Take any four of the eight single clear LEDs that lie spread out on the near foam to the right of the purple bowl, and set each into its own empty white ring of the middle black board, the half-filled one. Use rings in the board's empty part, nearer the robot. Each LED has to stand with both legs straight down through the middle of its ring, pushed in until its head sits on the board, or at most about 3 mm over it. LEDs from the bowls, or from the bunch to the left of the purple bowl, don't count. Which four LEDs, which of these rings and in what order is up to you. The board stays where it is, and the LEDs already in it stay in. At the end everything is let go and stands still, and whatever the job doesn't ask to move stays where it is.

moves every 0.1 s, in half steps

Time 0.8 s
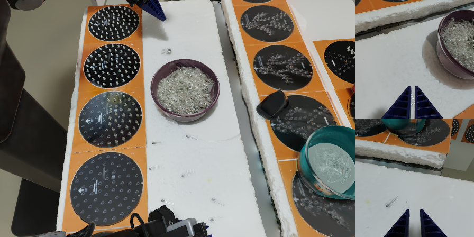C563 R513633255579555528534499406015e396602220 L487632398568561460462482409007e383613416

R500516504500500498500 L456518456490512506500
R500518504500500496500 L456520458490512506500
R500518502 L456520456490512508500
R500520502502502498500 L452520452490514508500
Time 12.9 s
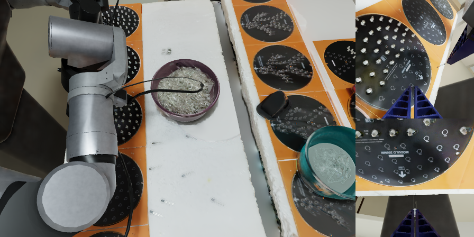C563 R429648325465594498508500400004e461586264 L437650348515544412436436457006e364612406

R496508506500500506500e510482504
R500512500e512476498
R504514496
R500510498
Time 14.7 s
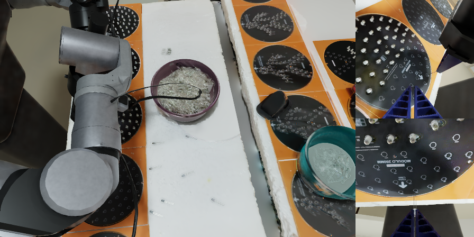C563 R428656326463593497508499400004e462585265 L437650348515544412436436457006e364612406

hold
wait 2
R502502500
hold
R500504500
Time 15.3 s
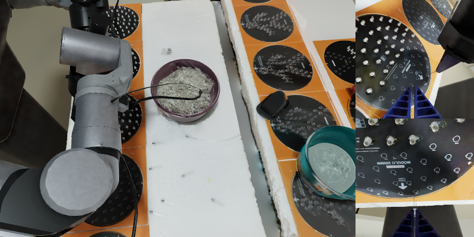C563 R428656326463593497508499400004e462585266 L437650348515544412436436457006e364612406

R500506500
R500508498
R500508498
R500504500
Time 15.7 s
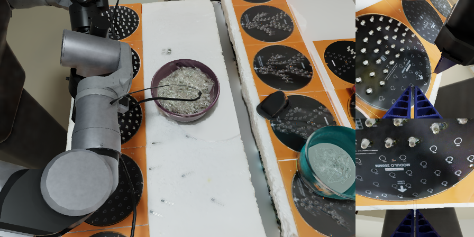C563 R428657326463593497508499400004e462585265 L437650348515544412436436457006e364612406

hold
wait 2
R502508500
R502514500
R500516498
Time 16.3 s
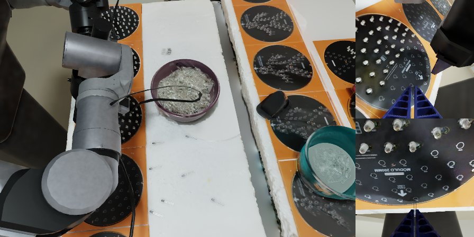C563 R428659326463593497508499400004e461586266 L437650348515544412436436457006e364612406

R500514498
R500512500
R500510500
R500510500
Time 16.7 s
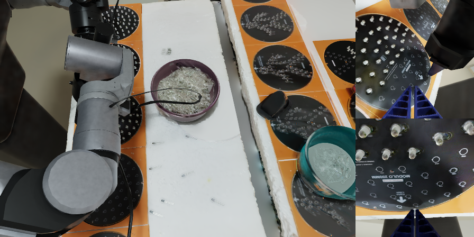C563 R428661326463593497508499400004e461587266 L437650348515544412436436457006e364612406

R500512500
R500508500
hold
hold
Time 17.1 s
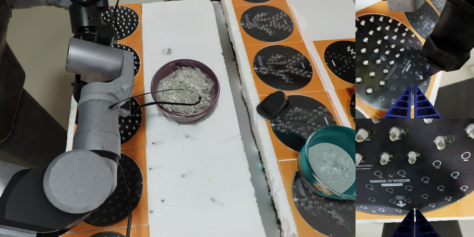C563 R428663326463593497508499400004e461588266 L437650348515544412436436457006e364612406

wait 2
R500500500500500500514
R500500500500500500510
R500500500500500500506
hold
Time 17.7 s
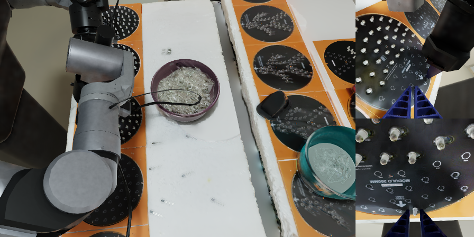C563 R428663326463593497508499400014e461587266 L437650348515544412436436457006e364612406

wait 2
R500482500
R500462500
R514462495503498484500
R526472489507494468500
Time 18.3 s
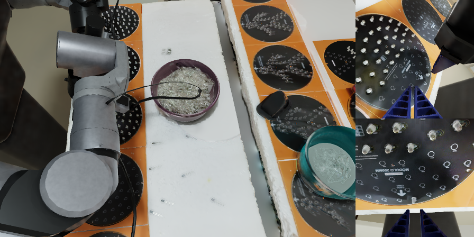C563 R430657325471596498508500400014e462584264 L437650348515544412436436457006e364612406

R535476481509492464500
R541478476509492464500
R551482470507492464500
R557486466507492464500
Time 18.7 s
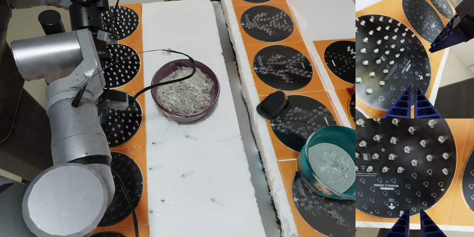C563 R440653320497600503514504401014e464578257 L437650348515544412436436457006e364612406

R562492462507494466500
R560496462507494468500
R541498474505496478500
R539498474505496482500
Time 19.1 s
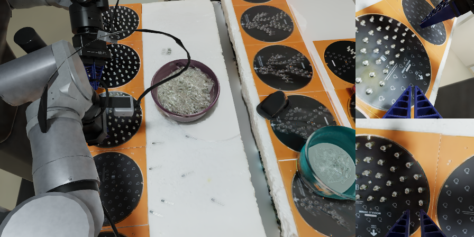C563 R452653314517598509519505402014e463574248 L437650348515544412436436457006e364612406

R555498468507496476500
R549500468505496478500
R545502468505496478500
R555500466505496476500
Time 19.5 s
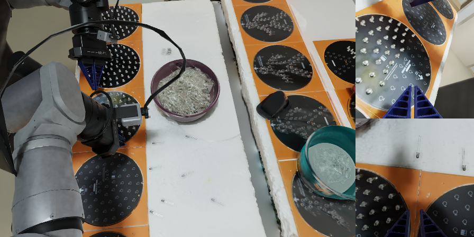C563 R462652309533594514522506403014e460572240 L437650348515544412436436457006e364612406

R547500466503496480500
R549500468505496478500e466504449
R555500466507496474500e458506442
R545502468505498478500
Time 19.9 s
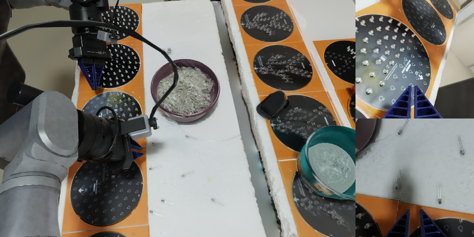C563 R476652302550584519527506404014e452571228 L437650348515544412436436457006e364612406

R545502468505496478500
R553502466507494474500
R541506468503498480500
R539510470505498478500
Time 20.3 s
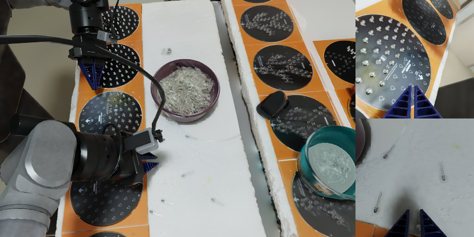C563 R485652297562575524531504405014e446571221 L437650348515544412436436457006e364612406

R551508470507496472500
R531514469503498482500
R525512479505498482500e467520483
R529510481505498478500
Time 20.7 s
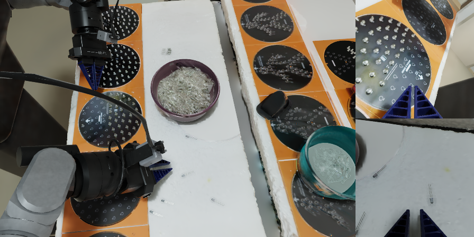C563 R494653293574560530536503407014e439574216 L437650348515544412436436457006e364612406

R525514475505500480500
R521512483505498480500
R515514487505498480500
R512514490505498482500
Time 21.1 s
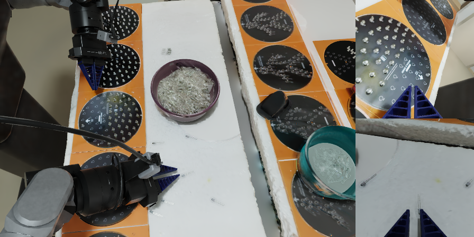C563 R498655290581547534538501407014e434578215 L437650348515544412436436457006e364612406

R510512490503498486500
R508510494500500494500
R506512498
R506510502
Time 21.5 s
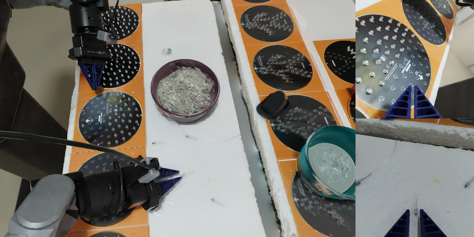C563 R499658289584543535539499408014e432582215 L437650348515544412436436457006e364612406

R506508500
R504504500
hold
hold
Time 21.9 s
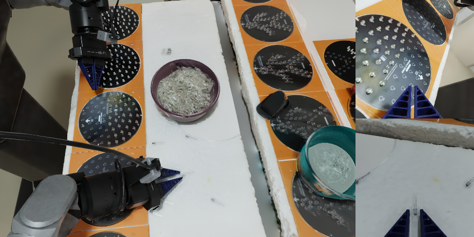C563 R500658289584543535539499408014e432583216 L437650348515544412436436457006e364612406

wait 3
R502508502
R506518502502498500500
R504518500
R504514496
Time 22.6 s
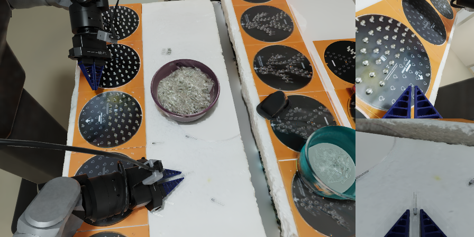C563 R501661289583542536539500408014e432584216 L437650348515544412436436457006e364612406

R502510500
R502508500
R502504500500500500495
R500502500500500500495
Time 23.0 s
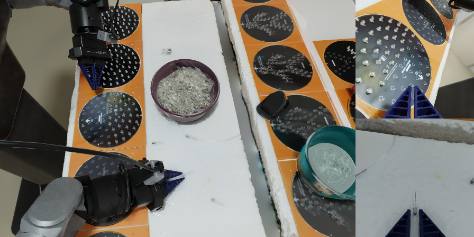C563 R501662290583542536539500408011e432585217 L437650348515544412436436457006e364612406

R498502500500500500493
R498500500500500500494
R500500500500500500495
hold
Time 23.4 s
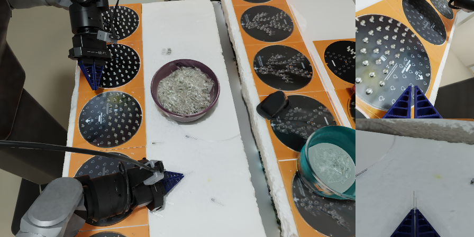C563 R501662290583542536539500408004e432585217 L437650348515544412436436457006e364612406

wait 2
R500492500500500500504
R500484500
R502470500
R502462500
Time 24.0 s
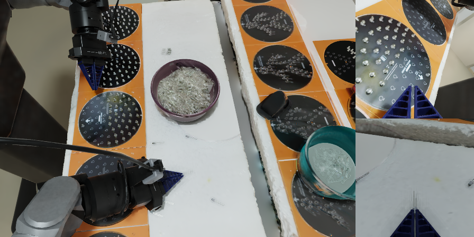C563 R501659289583543536539501408004e432583216 L437650348515544412436436457006e364612406

R502474502
R502490502
hold
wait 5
R496490504495504516500
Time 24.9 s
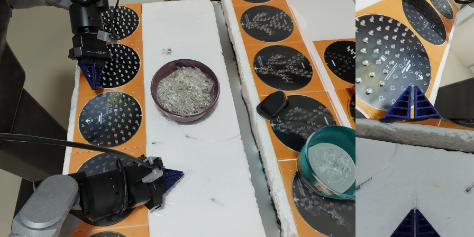C563 R501657289582545534538500408004e434580215 L437650348515544412436436457006e364612406

R490480510493506530500
R485466527495504532500
R479470527493504534500
R469472533493504534500
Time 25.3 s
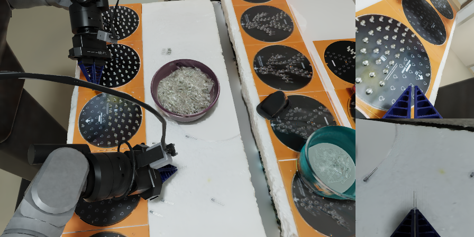C563 R496653292569567527533504406004e442571218 L437650348515544412436436457006e364612406

R464472537493506532500
R452478542493504532500
R446480542493504532500e542492540
R442486540493504532500e538502544
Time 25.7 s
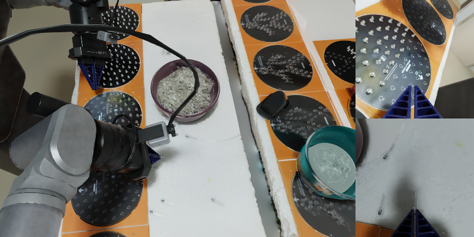C563 R484650299550584519527505404004e451567225 L437650348515544412436436457006e364612406

R442488542495504530500
R461490530495504520500
R461494526495504518500
R445500528495504524500
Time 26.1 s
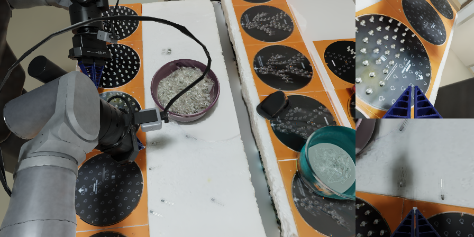C563 R475649304537592514524506403004e457567233 L437650348515544412436436457006e364612406

R449498528495504522500
R449498526495506520500
R441500528495506524500e514524541
R445500526495504522500e510526538
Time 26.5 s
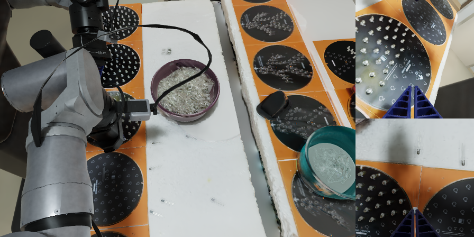C563 R461649310519598509519505402004e462570242 L437650348515544412436436457006e364612406

R445500526495504524500
R437502525495506526500
R447500524495506522500
R445500524493504524500
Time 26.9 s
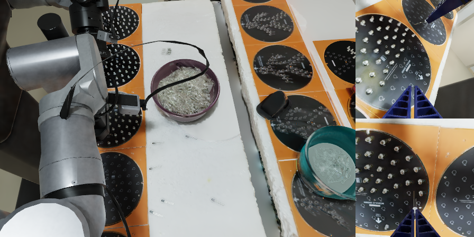C563 R448649315501600504516504401004e463574250 L437650348515544412436436457006e364612406

R441500524493506528500
R453500518495506522500
R461502514495506520500
R459502514495506522500
